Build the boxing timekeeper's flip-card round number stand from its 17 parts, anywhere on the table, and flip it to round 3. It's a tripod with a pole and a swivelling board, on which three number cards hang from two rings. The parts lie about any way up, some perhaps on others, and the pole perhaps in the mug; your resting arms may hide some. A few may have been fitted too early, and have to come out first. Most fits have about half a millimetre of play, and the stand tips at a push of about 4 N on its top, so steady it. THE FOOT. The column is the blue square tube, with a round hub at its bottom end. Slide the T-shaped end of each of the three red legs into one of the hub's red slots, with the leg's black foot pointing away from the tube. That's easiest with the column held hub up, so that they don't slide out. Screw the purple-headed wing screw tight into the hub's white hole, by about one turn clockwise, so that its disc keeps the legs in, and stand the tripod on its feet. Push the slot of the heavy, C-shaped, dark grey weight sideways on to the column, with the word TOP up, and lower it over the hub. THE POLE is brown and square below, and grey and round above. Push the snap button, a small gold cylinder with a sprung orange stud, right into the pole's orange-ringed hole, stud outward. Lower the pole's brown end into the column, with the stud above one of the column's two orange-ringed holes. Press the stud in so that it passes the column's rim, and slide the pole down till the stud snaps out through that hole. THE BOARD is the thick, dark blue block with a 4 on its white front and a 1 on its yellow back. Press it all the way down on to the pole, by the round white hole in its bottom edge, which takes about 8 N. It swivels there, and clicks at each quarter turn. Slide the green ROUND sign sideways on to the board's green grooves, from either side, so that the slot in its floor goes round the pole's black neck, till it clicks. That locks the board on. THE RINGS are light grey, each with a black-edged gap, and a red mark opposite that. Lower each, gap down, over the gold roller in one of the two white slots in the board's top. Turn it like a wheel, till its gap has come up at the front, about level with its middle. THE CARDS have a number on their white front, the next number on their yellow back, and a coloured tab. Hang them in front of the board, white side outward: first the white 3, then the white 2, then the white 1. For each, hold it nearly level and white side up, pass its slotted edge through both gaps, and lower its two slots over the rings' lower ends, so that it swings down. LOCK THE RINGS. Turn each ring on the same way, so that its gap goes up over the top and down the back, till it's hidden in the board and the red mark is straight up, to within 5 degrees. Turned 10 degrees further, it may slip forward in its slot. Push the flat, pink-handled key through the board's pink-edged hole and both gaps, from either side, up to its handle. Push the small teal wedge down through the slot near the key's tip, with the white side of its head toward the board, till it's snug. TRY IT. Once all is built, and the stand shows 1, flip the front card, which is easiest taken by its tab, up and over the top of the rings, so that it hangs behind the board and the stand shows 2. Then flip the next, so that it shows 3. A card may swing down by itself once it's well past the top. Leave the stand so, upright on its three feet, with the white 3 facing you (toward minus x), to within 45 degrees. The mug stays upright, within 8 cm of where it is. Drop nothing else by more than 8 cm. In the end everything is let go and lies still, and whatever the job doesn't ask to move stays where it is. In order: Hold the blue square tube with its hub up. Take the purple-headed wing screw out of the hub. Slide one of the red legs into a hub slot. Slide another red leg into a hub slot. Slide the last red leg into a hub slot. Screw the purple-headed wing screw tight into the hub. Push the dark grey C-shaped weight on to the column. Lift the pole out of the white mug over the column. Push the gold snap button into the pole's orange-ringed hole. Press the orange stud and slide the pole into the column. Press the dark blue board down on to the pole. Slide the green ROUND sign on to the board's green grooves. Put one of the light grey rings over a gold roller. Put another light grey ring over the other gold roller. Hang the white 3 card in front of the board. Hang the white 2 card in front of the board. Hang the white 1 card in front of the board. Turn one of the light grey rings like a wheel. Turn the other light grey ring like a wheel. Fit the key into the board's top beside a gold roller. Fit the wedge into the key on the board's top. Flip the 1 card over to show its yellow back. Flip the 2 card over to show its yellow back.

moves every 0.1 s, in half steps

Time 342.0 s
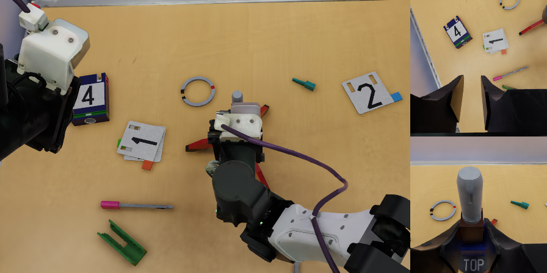C564 R496678348505501600600501495029 L437635328517565575588524459025

R498486500
R500486500
R500486500
R498486500
R498486500
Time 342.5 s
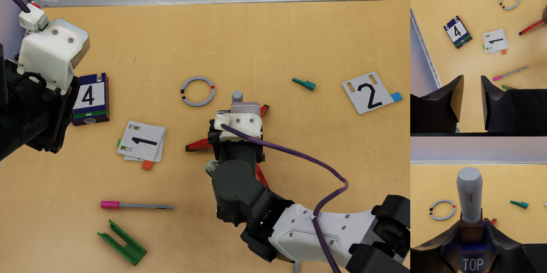C564 R496678348505501600600500495029 L437635328517565575588524459025

R498488502
R498488502
R498488502
R498488502
R498488502
R498488502
R498488502
R494480498
R492472495502498500500
R490460495502498502500
R490450497504498504500
R488452499507498508500
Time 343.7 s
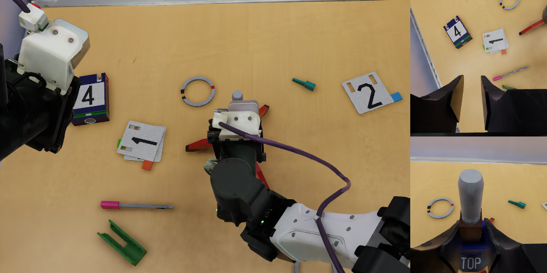C564 R497678348505503600600497495029 L437635328517565575588524459025

R486454499509500509500
R488454499509500511500
R488454499509500511500
R488456499509500511500
R488456499509500513500
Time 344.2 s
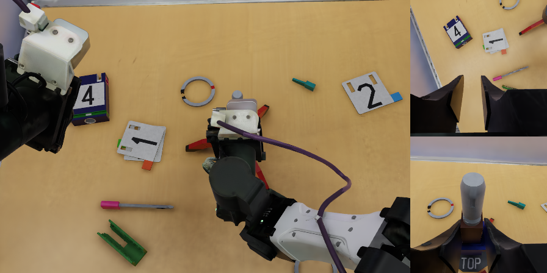C564 R496676348505503600600496495029 L437635328517565575588524459025

R490460499509500511500
R492470499507500510500
R488490501504496506500
R490506501
R490512501
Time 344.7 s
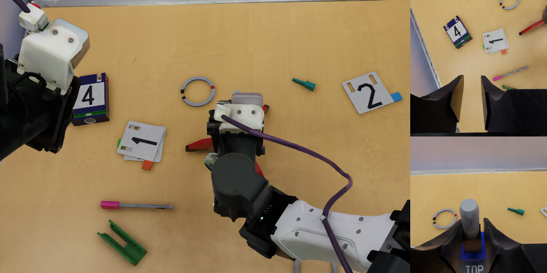C564 R497670348507499600600502493028 L437635328517565575588524459025

R490514501
R492516501
R494516500
R494516500
R494516500
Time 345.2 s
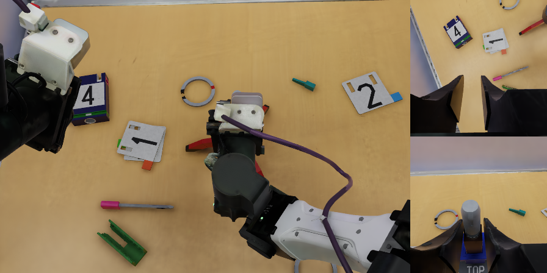C564 R496670348507499600600503494028 L437635328517565575588524459025

R496516500
R498516500
R500512498
R502506498
hold
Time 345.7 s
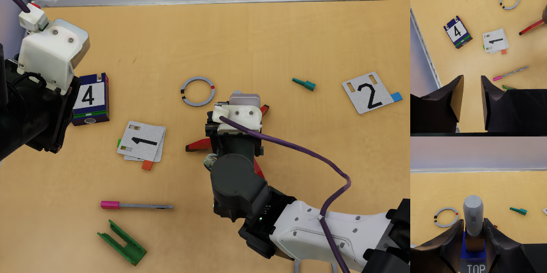C564 R496671348506499600600502494028 L437635328517565575588524459025

hold
hold
hold
hold
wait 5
R500498500500500500480
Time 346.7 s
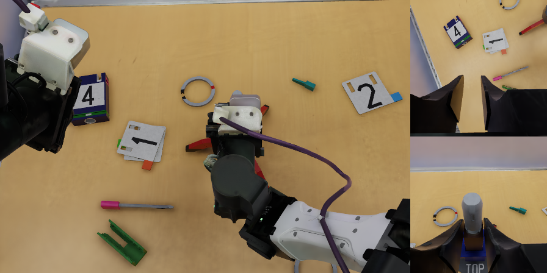C564 R496672348506500600600501494026 L437635328517565575588524459025

R500498500500500500480
R500498500500500500486
R500498500500500500488
R500498500500500500488
R500498500500500500488
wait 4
R504526498493502490490
R510554493487502481490
R513580491480502473490
R515600489476500466490
R517606487473500464490
R517604487473500464490
R517602487474500466490
R511580491482500475490
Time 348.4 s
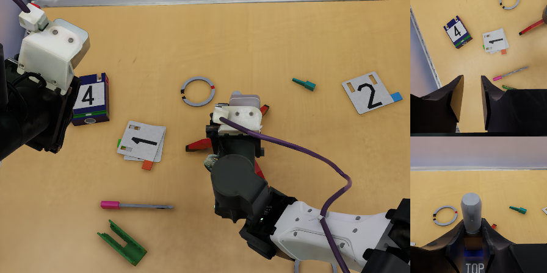C564 R496672348505500600600501495022 L437635328517565575588524459025

R508560493489500485490
R502540498496500494490
R498522500502500502490
R498524500
R496524500
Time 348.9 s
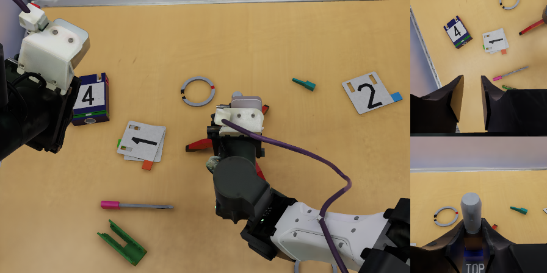C564 R496672348505499600600502495022 L437635328517565575588524459025

R496526500
R498524500
R498524500
R498526500
R498524500
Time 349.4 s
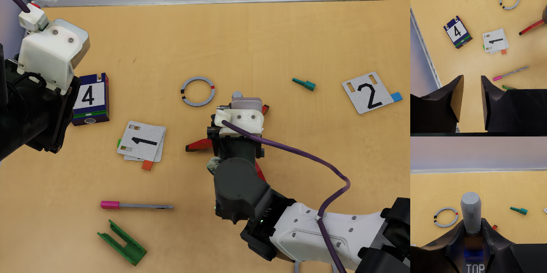C564 R496672348506498600600503494022 L437635328517565575588524459025

R498524500
R498524500
R498524500494500496490
R498522500494500496490
R498522500494500496490
R498524500494500496490
R498524500494500496490
R498522500494500496490
R498522500494500496490
R498524500494500496490
R498508500494498496490
R498490500494500496490
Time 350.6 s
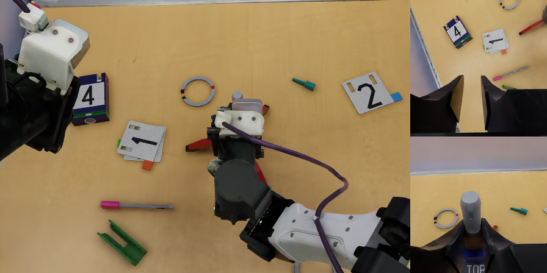C564 R496672348507497600600503494022 L437635328517565575588524459025

R498492500494498496514
R498492500494498496509
R500492500494500496507
R500480500
R498472502
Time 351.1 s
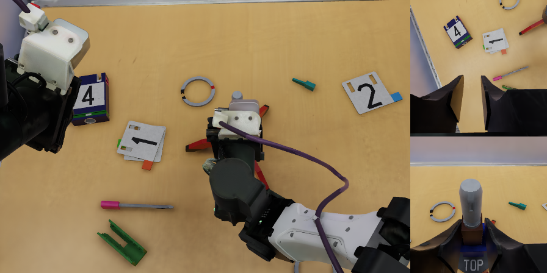C564 R496676348506502600600499494031 L437635328517565575588524459025

R498466502
R498462502506500506500
R500448502504500504500
R502438500502500500500
R502420498
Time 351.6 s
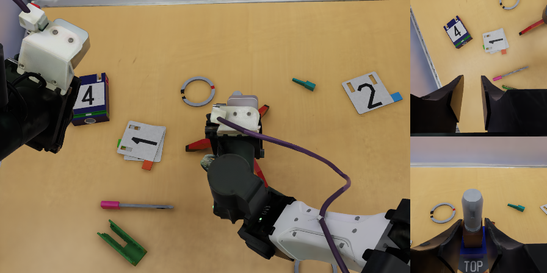C564 R496672348506502600600499494031 L437635328517565575588524459025

R504416496
R504420496
R504426494
R502436496500500498500
R500446496502498500500
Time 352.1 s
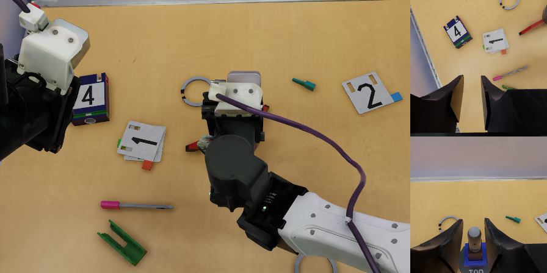C564 R496656348506500600600502494031 L437635328517565575588524459025

R500468496502500500469
R500484498500500498469
R500492498500500498481
R500492498
R500492498
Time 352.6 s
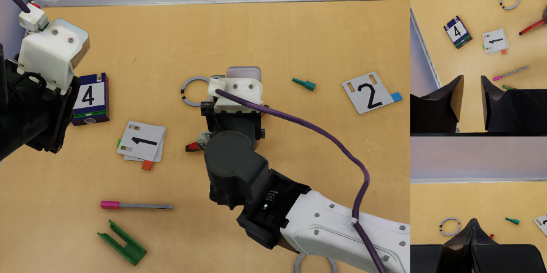C564 R496654348506501600600501494000 L437635328517565575588524459025

R500490498
R500496500
R500500500502500502500
R500508500
R502514500
R502518500502500500500
R502518500
R502522500
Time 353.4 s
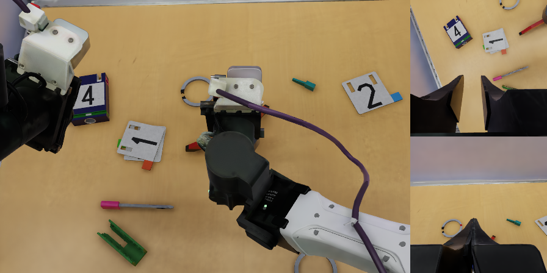C564 R496653348506499600600503494000 L437635328517565575588524459025

R502524498
R502526498
R502526498
R502526498
R502526500
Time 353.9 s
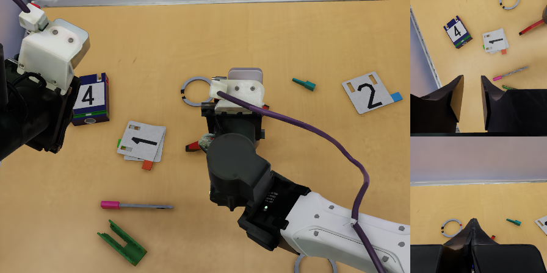C564 R496654347506499600600503494000 L437635328517565575588524459025

R502520500
R500516502
R498512502
R498512502
R498510502
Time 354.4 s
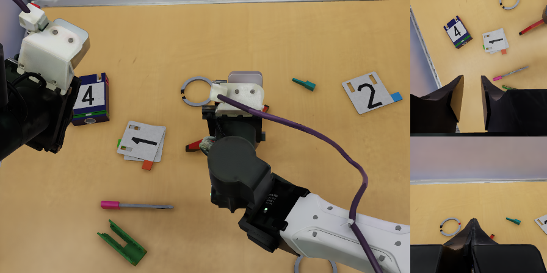C564 R496655347506499600600502494000 L437635328517565575588524459025

R500506502
R500504500
R500504500
R500504500
R500504500
R500504500
R500504500
R500504500
R500504500
R500504500
R500510500496500494500
R502516500493500492500
R502522500493500490500
R502522500493500490500
R502526500491500489500
R502530500491500487500
R502530500491500487500
R502530500491500487500
R502530500491500489500
R504518500493500492500
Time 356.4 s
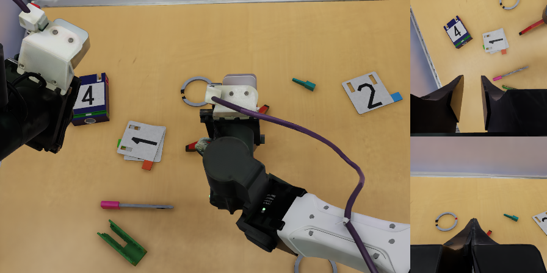C564 R496660347506503600600496495000 L437635328517565575588524459025

R504502498
R502492500
R502486500
R502484500504500506500
R502486500504500506500
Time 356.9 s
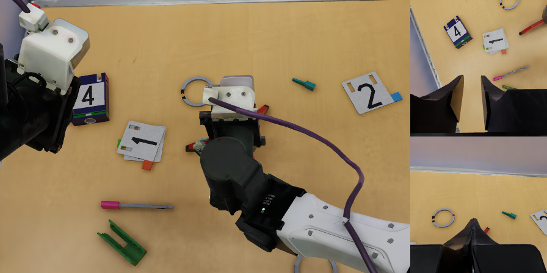C564 R496661347506504600600494495000 L437635328517565575588524459025

R502486500
R502486500
R502486500
R500486500
R500486500
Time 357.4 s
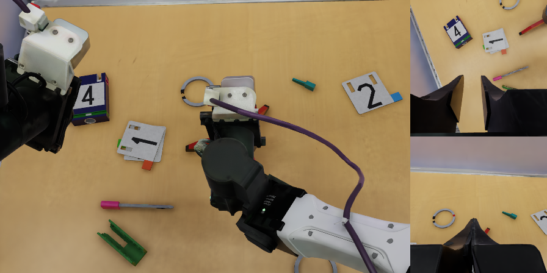C564 R496661347506504600600495495000 L437635328517565575588524459025

R503476490498502498500 L496512526506494494540
R507466480496502494500 L492526553509486487540
R518446463491500489500 L475560582509474483540
R523430448487496485500 L467586598504466478521
R564444440477492480500 L461602609502462476516
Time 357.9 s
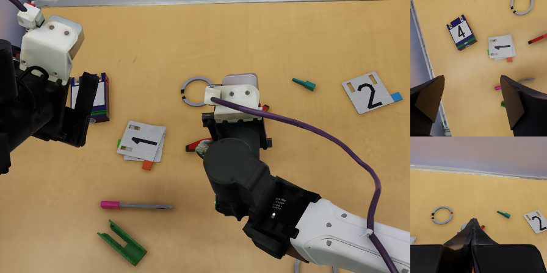C564 R499654342503507600599490497000 L432646337510564576593520471080

R602466437468490474500 L460610613502460474507
R630504439460488475500 L460610613504458476500
R642546442452486473500 L457606611506458476500
R641580450442484476500 L455604611506458478500
R631594451438482478500 L453606609506460478500
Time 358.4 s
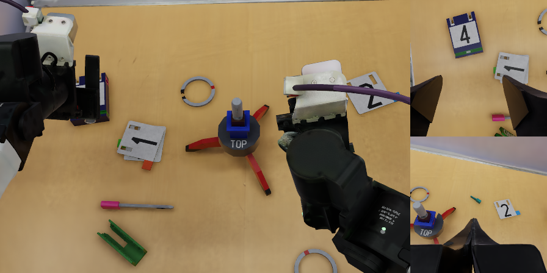C564 R525647332499524597598483505000 L424670356500568573599508493083

R623596448435478488500 L457612605507464481500
R618592444436478496500 L461616599507468483500
R616584444436478506500 L470612584505476490500
R612576444439480512500 L475604572503482492500
R601566449447484516500 L483582549502488496500
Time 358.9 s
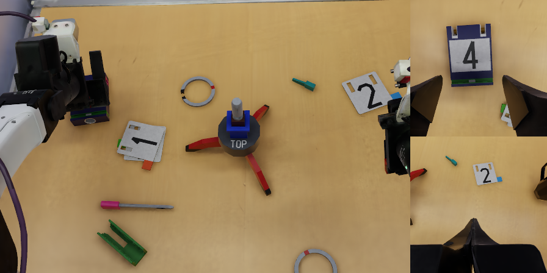C564 R554656326495551586599490512000 L418695371493571570600501508083

R587556454453486517500 L488564533500492496500
R566538469465492514500 L491532521
R555522482477498512500 L491510515504496498500
R524508492486496507500 L493498511506496498500
R504498500492492505500 L493498509
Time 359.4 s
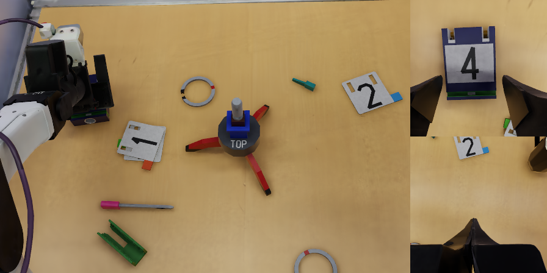C564 R570662321494563577600500509000 L417701374493571570600501509083

R492492503496492502500 L494500506
R494490504498494500500 L494502504
R494490506 L494502502
R497490508 L498504500
R497492508 L500506498
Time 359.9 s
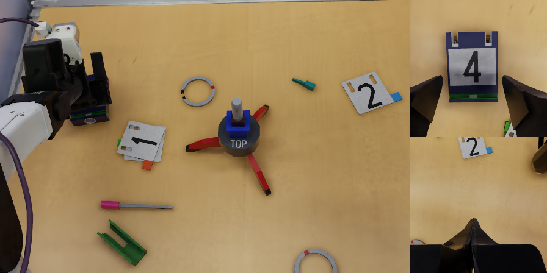C564 R569660321491563577599500511000 L416700375492570571599500511083

R500500504 L502506498
R500504500 L502506496
L502506496
L502506496
L502506496
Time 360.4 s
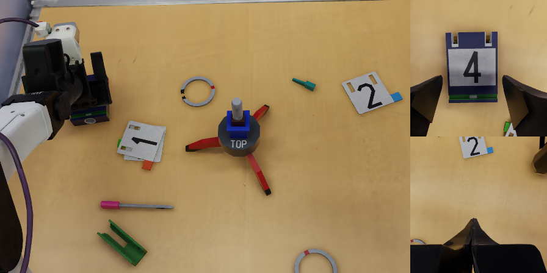C564 R569661321491564576599500512000 L416700375492570571599500511083

L500504496
L500502498
hold
hold
L499514512
L497524522502500500500
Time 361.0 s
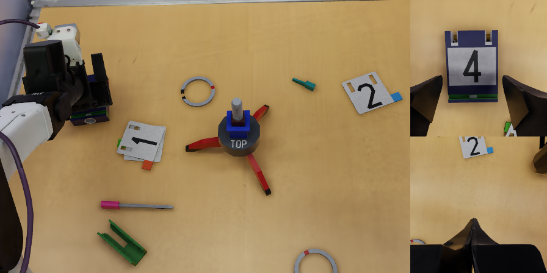C564 R569661321491564576599500512000 L417702374492571570599500511083

L498526524
L498520526
L496504528508500501500
L496498530510500501500
L496496526508500501500
